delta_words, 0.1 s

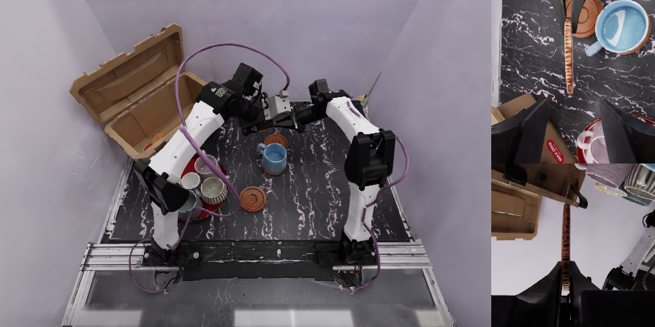R 90 639 547, -86 50 2, 19 37 -91, 7. L 16 571 498, 49 77 41, 19 36 -91, 49. Camera 852, -2 86 51, 100 3 0

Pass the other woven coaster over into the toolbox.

R right 0 close 7 L right 5 down 3 away 5 tipaway 1 open 1
